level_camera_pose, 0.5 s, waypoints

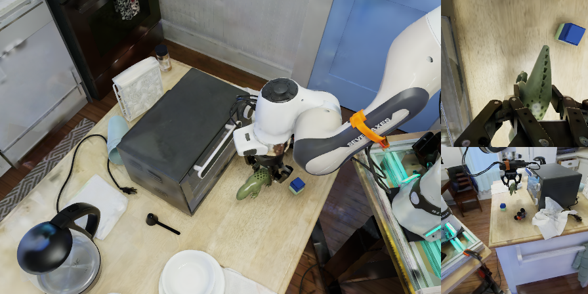R 120 841 470, 1 100 -1, 83 -1 -56, 46. Camera 955, 0 83 56, 100 0 0
R530710368501600499583499444046

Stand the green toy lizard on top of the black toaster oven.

R521675374500600500583500444006
